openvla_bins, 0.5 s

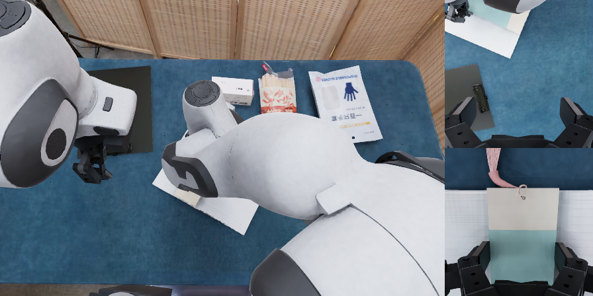R -34 22 867, 1 39 92, 87 44 -20, 64. L -211 9 570, -1 39 92, -10 92 -39, 85. Camera 841, 1 -38 -93

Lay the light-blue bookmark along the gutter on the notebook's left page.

128 129 131 128 127 128 73 128 128 128 128 128 128 255
